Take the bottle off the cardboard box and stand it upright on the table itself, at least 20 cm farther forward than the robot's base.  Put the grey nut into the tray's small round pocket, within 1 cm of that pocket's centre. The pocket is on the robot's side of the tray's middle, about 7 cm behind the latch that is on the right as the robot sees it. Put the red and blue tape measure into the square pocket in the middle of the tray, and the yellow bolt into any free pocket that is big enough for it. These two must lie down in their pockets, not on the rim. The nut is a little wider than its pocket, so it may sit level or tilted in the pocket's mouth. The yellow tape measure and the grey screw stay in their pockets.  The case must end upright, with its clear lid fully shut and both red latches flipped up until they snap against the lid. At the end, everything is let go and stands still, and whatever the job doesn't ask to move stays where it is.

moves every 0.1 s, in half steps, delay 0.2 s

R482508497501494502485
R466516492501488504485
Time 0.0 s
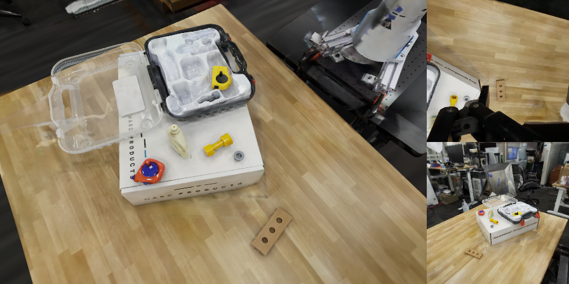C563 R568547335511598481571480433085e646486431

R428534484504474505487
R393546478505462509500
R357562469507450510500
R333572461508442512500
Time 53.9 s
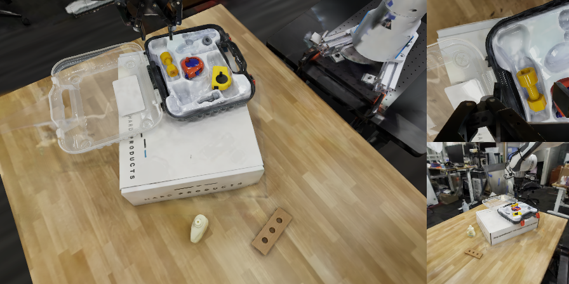C563 R464611378500600496600500494059e575502396

R436502503479624487500
R434504502476624484500
R432504502474624483500
R432504502473622479500
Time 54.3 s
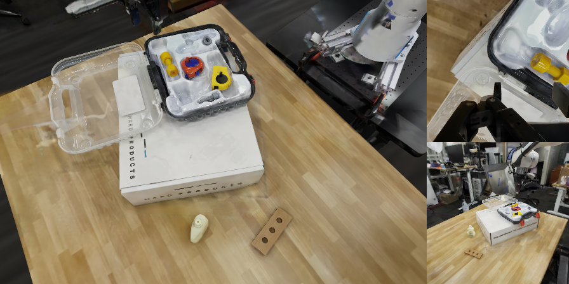C563 R458608381499599487578493438059e572504397

R432504504470622476500
R433506506467620473500
R431508507466618471500
R433512508465616467500
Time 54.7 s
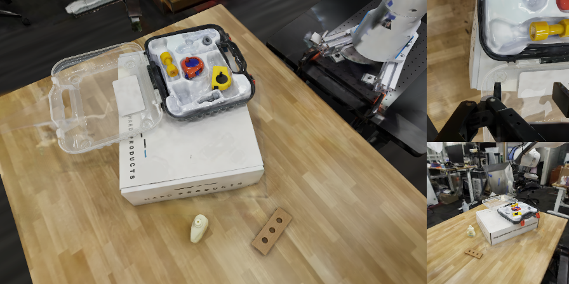C563 R451606382496597475527477407059e568508398

R433514506462616464500
R435516505459614460500
R435516505457612457500
R435518507454610453500
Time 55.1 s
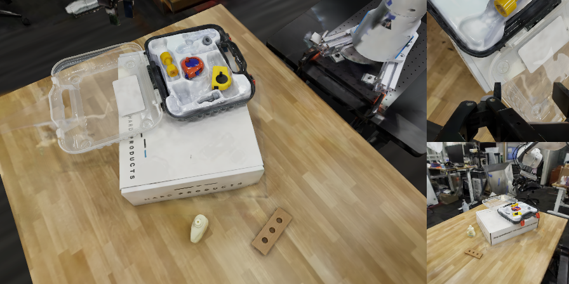C563 R443606385491592462467461414059e564513401

R435518507454608451500
R435522507451604448500
R437522505448602445500
R437524505444598442500
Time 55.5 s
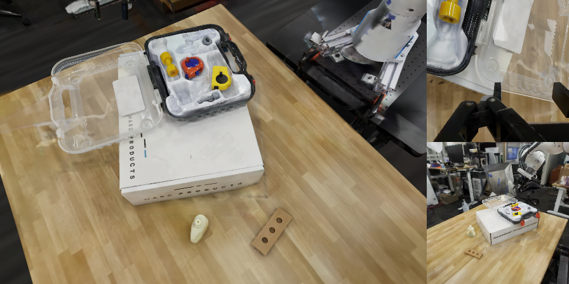C563 R436607387485585449420459455059e560518404

R437526505441596438500
R437526505438592435500
R437528505434590434500
R437528505431586433500
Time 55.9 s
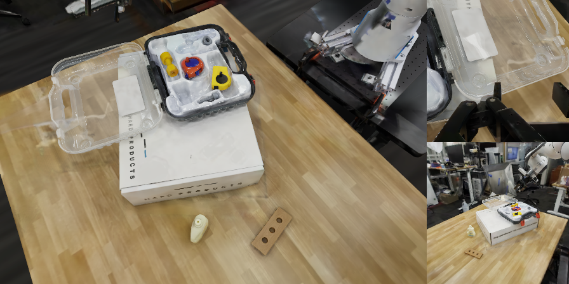C563 R429608389479575437402480509059e556524409

R439528504429584432500
R439528506426578429500
R439528506423576427500
R439530504421572426500
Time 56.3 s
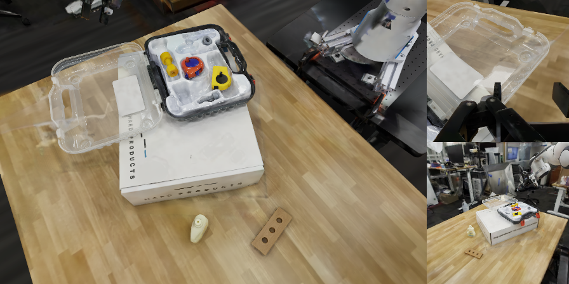C563 R422611391470561427416520551059e552532414

R439534504418568425500
R438544490417564427500
R437552479418562429500
R438566462426554435500
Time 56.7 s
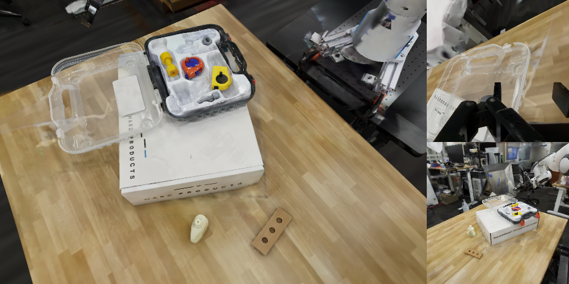C563 R415614392461545420454566559059e549541419

R439574450432546443500
R447568451447536458500
R455558462459528469500
R465540481475520480500
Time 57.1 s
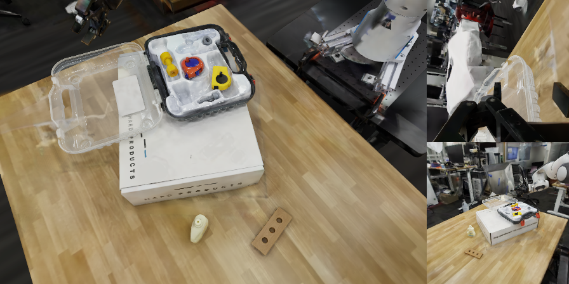C563 R409622386453530417491592538059e547552420

R472524496484514488500
R476514505492510494500
R481510506494508495500
R483514507495508497500
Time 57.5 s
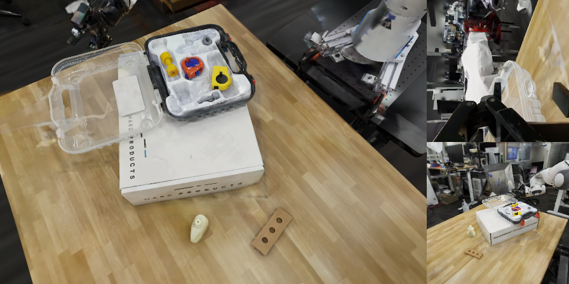C563 R406627382450525417503596527059e546561419

R487518506495508497500
R491518505495506497500
R494514502
R496506499
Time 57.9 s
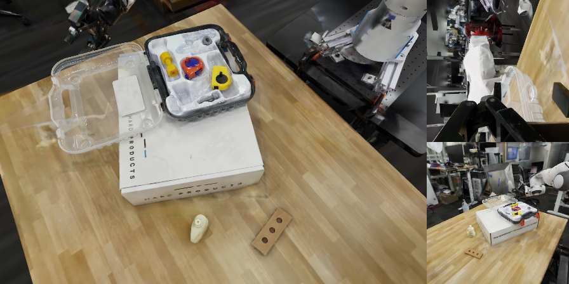C563 R405627382449524417504597525059e546563419

R496498499
R498496499
R499496498
hold
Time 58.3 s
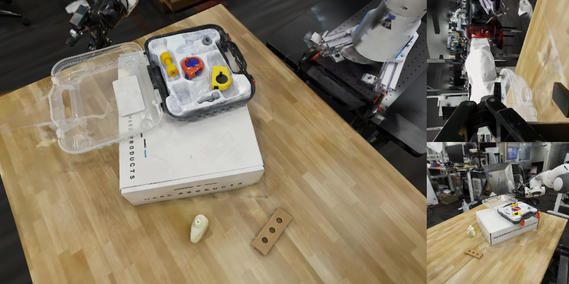C563 R404628383448523418505597524059e546565419

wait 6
R502506485
R499512471
R499518454
R498520444
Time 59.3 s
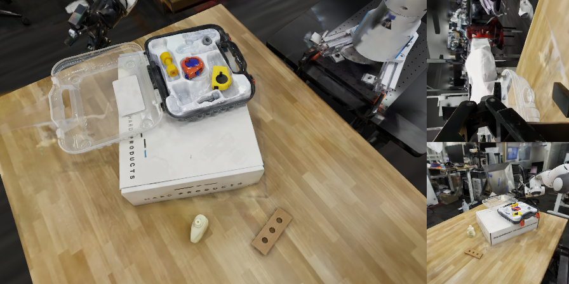C563 R404628382448523418505597524059e546566418

R495516443
R492512448
R492506459
R490502467
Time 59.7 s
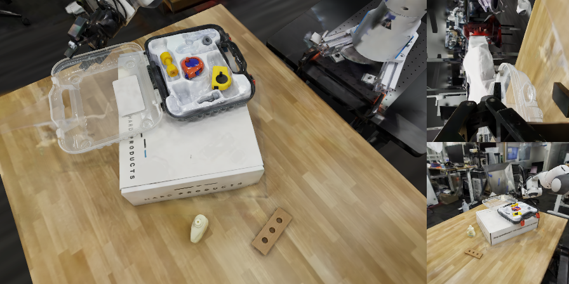C563 R404631374449524418506597525059e546567415

R490484482497502509500
R491468492494502514500
R491452499490500522500
R495442504489500526500
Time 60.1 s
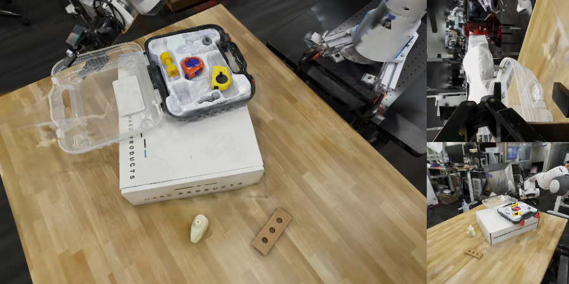C563 R404632368448524418506597524059e546568412

R500426506485498534500
R507414508481498539500
R516404510477496542500
R522400512478496544500
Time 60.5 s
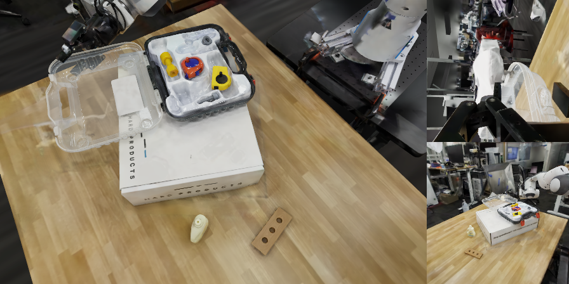C563 R402626368445514418496598519059e546567413

R524412509483496539500
R524424509487496531500
R520446504492498521500
R518460503494498514500
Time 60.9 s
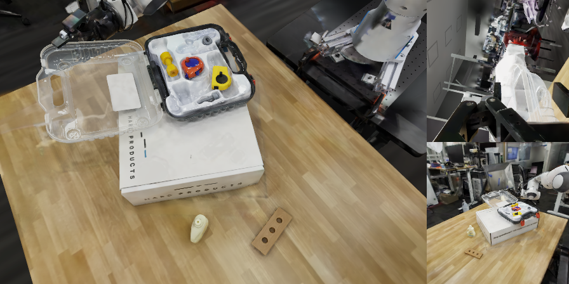C563 R403616369445496417478597510059e546566417

R515470502497498509500
R513472502496498507500
R513474502498496507500
R513474502498496507500
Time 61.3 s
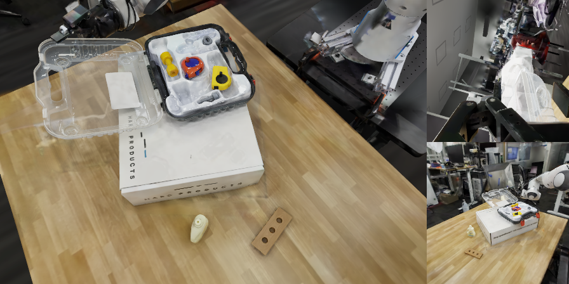C563 R404613369445492417473596508059e546564418

R513480502497498505500
R511490503
R509500501
R504504501
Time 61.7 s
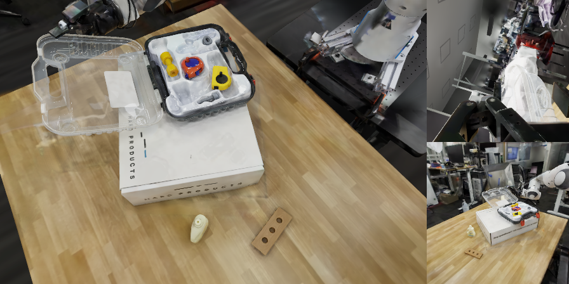C563 R404610369446489416470595507059e546563419

R502506499
R499504498
R499504496
hold
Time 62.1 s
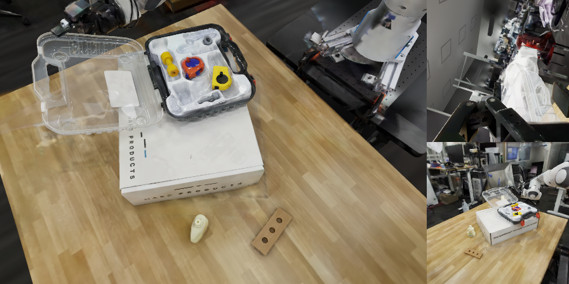C563 R406610370446489417470595506059e547561420

hold
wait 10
R504486505497500509500
R509470508493500519500
R525438513488498535500
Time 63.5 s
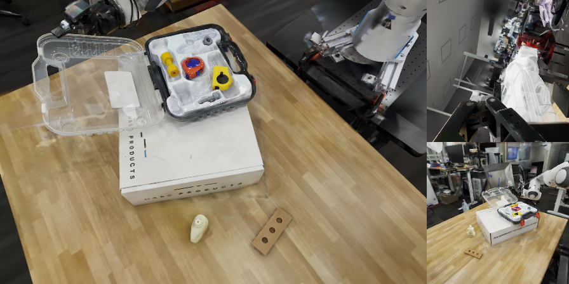C563 R406610369446489416470595506059e547561420

R541414523482496550500
R560400532478494559500
R572396538478492565500
R584406537488484564506
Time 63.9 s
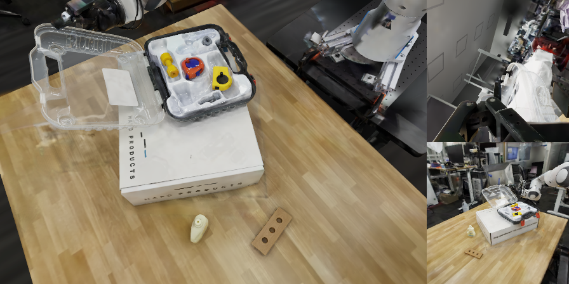C563 R409601369452475416454589501059e547561422

R593416532500476563506
R601434523522468564514
R604446518537462566509
R605464514550462568512
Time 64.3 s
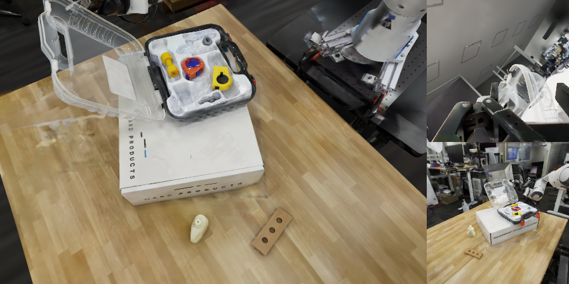C563 R421586374470457415428568491066e548561427

R605478514557464568505
R605496514561468569509
R605506514563470569505
R601516517565472570505
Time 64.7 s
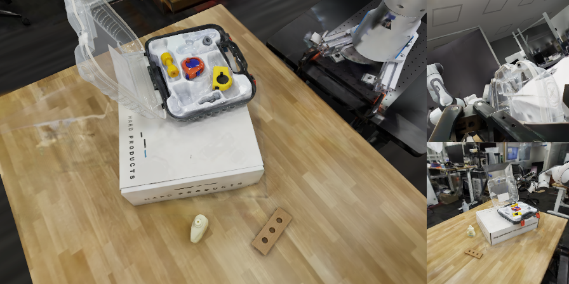C563 R436578376499469405410542488079e548560429

R599520522567474569500
R599530530562476571500
R602538540557476570500
R601544549539472572500
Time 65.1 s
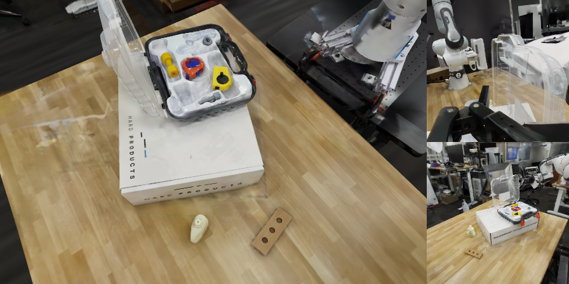C563 R448580378517502402402510483084e550550429

R594548555522468573500
R583548552503460570500
R576548550491452567500
R584540543482442564500
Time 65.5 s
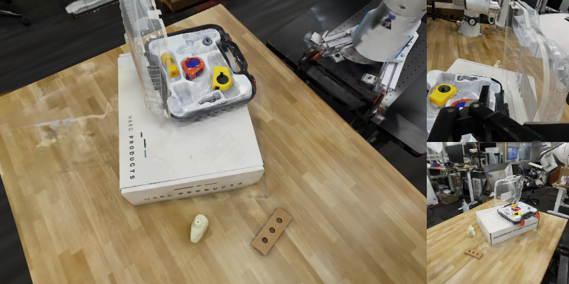C563 R460584384526528407409476467084e553535427

R591536543476438560500
R597540544469436556500
R599548545466436552500
R593564545464442547500
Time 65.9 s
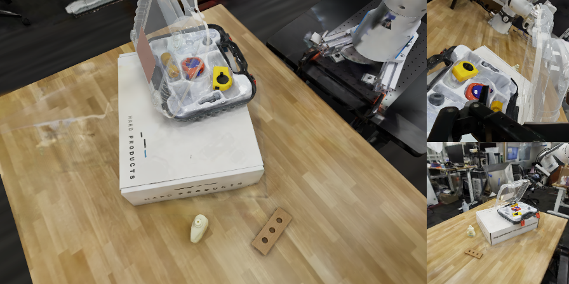C563 R472589389541530414434445449084e553535428

R584576543465448542500
R569580542468456539500
R558580541469460537500
R547574538475466535500
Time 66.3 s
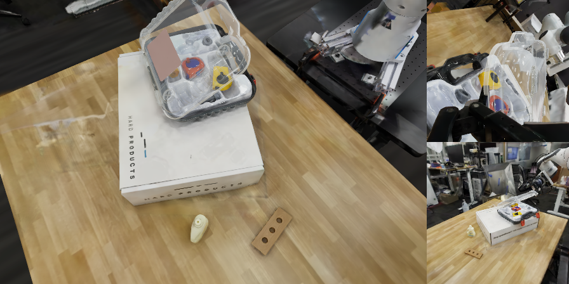C563 R486598393558526423465422448084e552540429

R538568534478468532500
R520548538486478523500
R507532542493486517500
R494518550499492511500
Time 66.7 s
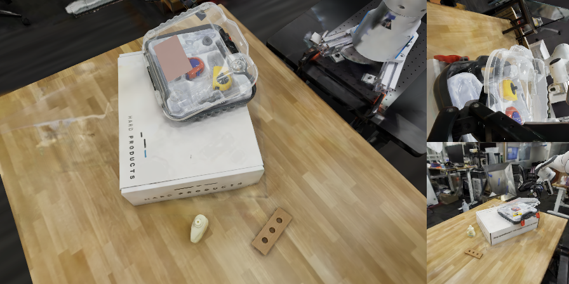C563 R493609397566526429487411456084e550544429

R488508558500496506500
R485498567508500512500
R485492574512502519500
R494478569525502534500
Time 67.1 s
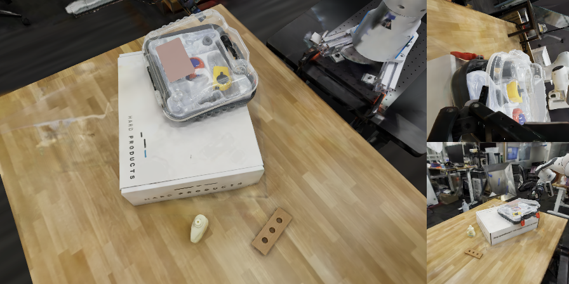C563 R493611401566527430494409458084e550547430

R501464558537504547500
R519452534548502554500
R541442510557502556500
R575454473566500551500
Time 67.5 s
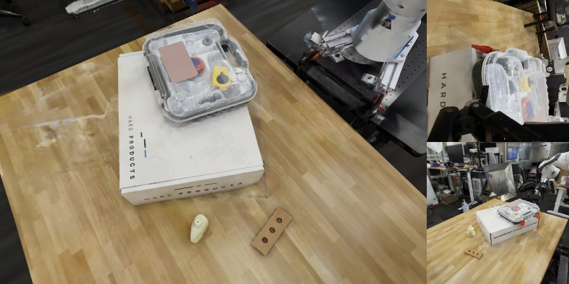C563 R488610410558544432507413450084e553539431

R620484442574502542500
R662534415579506532500
R684572398587510530500e735310399
R698586383595514531500e745338412
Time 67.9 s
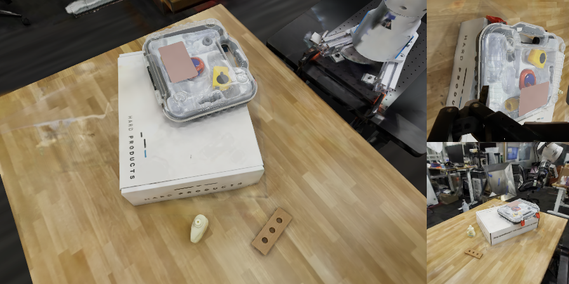C563 R479593408536578448533438429084e567510420

R707582376601514536500e747364431
R713574370603512542500e738390450
R716570373599508545500e711416471
R709570382594502549500e671444485
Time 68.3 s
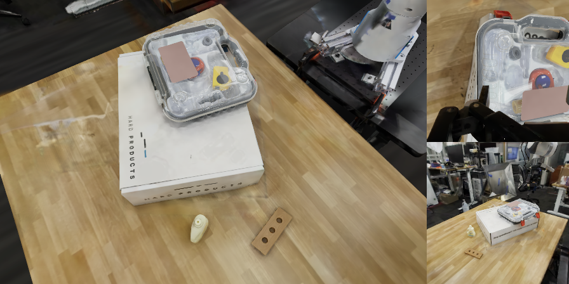C563 R486594394518597481536476410084e587493407

R675558394587496553500
R621524398581490561500
R584498393576488565500
R566496402570488566500
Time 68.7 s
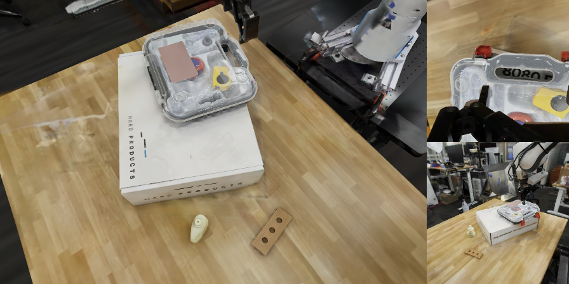C563 R514604373500595530536528411084e608485400

R554502410569490569500
R546530432559492576500
R538554447552492582500
R533576463541492586500
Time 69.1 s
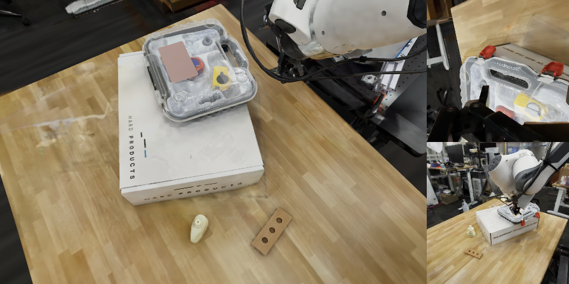C563 R529604359470573562526569432084e610486392

R530590476536490589500
R519602492527488580500
R505610503522488571500e426628360
R479606519513490548500e429612396
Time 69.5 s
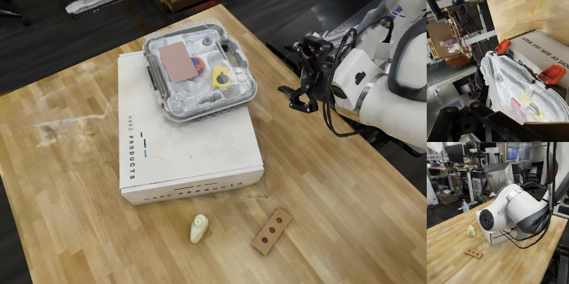C563 R537614356445539574496587451084e603494375

R456602532505494530500
R439572533501498516500
R430542532497498509500
R428516524495498506500
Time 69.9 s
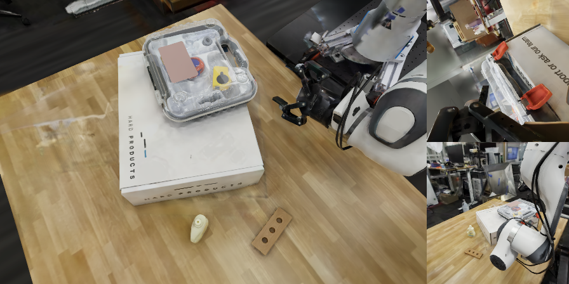C563 R538630362435518574478589459084e594508360

R429502520493496504500
R438500515492496502500
R443500511492494500500
R459502502494494500500
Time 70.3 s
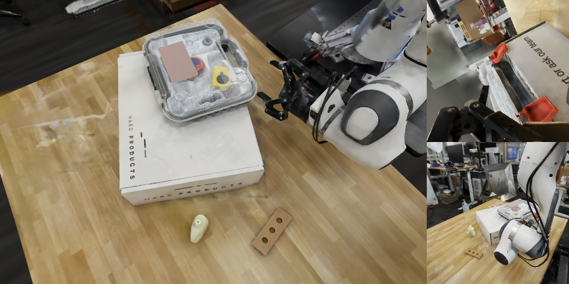C563 R530633368436515575474588461084e589512359

R473502494493494498500
R481502487493494498500
R485502484493492498500
R485502484493492498500
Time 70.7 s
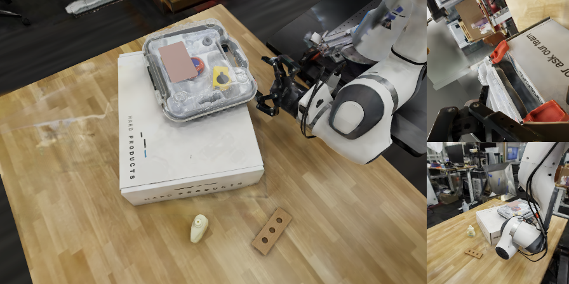C563 R525633371436515576473588461084e587512361

R485500484493492498500
R488498489495494497500
R492496494
R496496499
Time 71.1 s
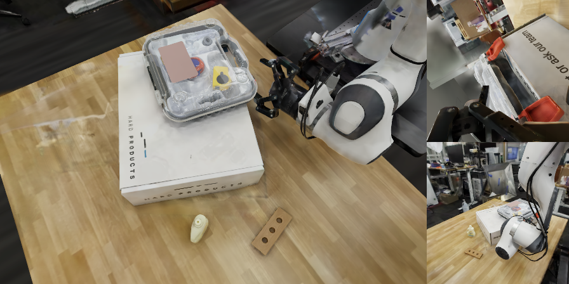C563 R524633369435516574475588459084e587512361

R499498504
R504498505
R506500505
R505500503
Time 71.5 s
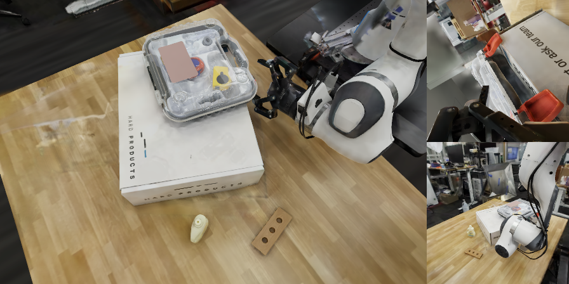C563 R523633369434518573475587457084e588511362

hold
hold
hold
hold
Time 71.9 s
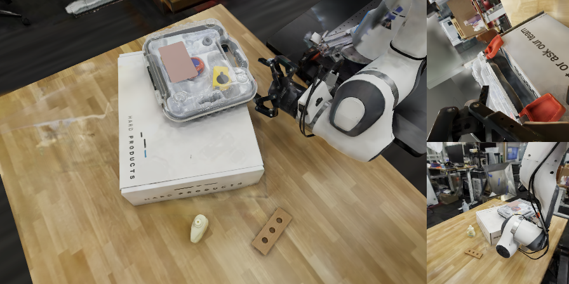C563 R524633369434518573476587457084e588510362

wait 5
R500488500495502506500
R501478502493500511500
R510474505491500513500
R521472513491500513500
R534478515498500521500
R545480516503502530500
R542478514510502526500
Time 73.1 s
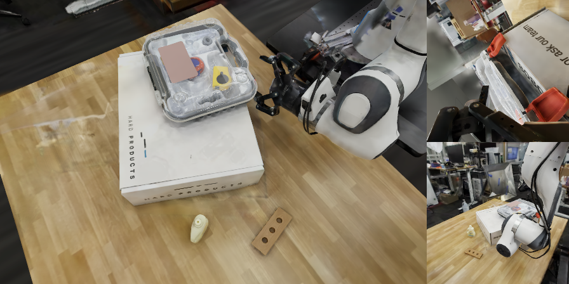C563 R524631369433518572474585455084e589509363

R538482509516504518500
R531486507520504502500
R523486506522506489500
R514480504528506468500
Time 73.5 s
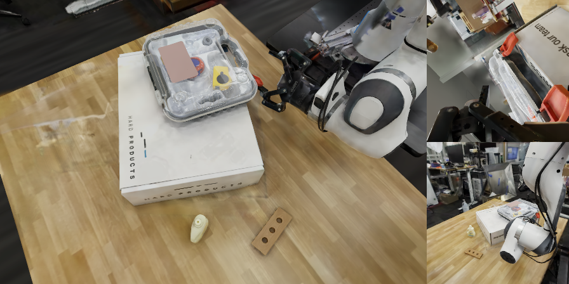C563 R529627370431510572468584457084e591509361

R507474502532508455500
R501468502531506444500
R496466501529506437500
R492472500525502432500
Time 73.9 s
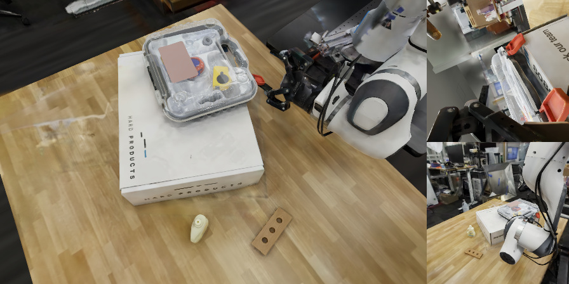C563 R530625370432510572481593470084e592508362

R490476503523500430500
R490480503522496428500
R490484503520492427500
R490488501520490427500
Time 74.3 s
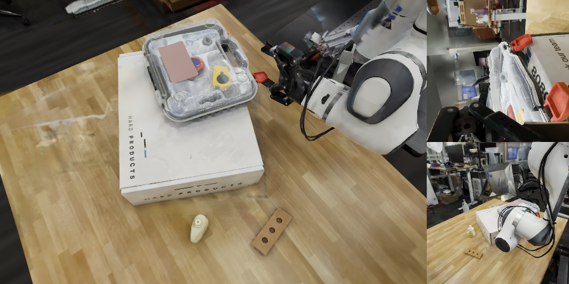C563 R527621369436521574513598484084e593502369

R490490501518488428500
R490490501516484430500
R487492500512482429500
R489496497508480431500
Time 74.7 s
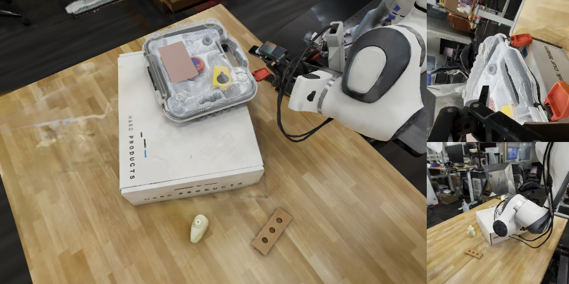C563 R523620368441535572549587497084e595496376

R489500497506478429500
R490502495502474430500
R490504495498472432500
R491504492493470435500
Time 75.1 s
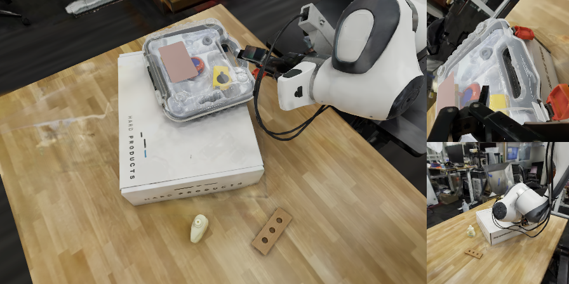C563 R520620366447551567576565510084e597492383

R493504490489470436500
R498500486487470443500
R500498485487472452500
R504498486489478464500
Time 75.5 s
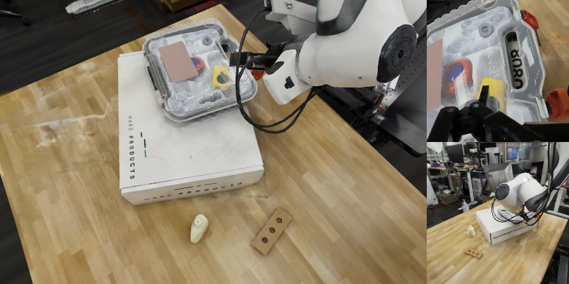C563 R517621365456569558590537524084e600489389

R507500489492484473500
R510502493493494483500
R511504495495500489500
R510506497496504493500
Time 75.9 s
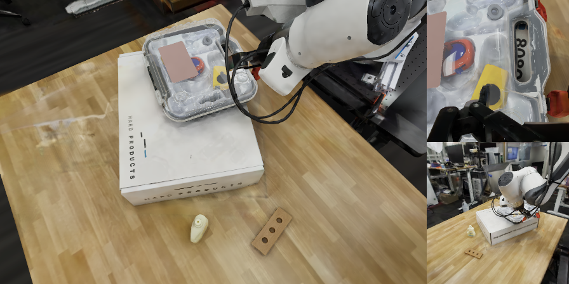C563 R516620363462578550591521536084e602487393

R508506500496506495500
R508506500497506497500
R506506500495506497500
R504504499497506497500
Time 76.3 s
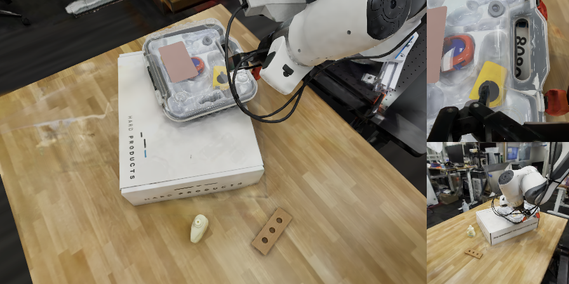C563 R517620362463579549591519537084e603487393

hold
hold
hold
hold
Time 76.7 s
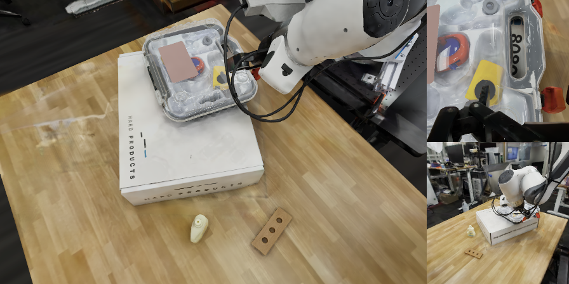C563 R518620363466581548592518535084e602487393

R496500499
R496498499
R498500499
hold
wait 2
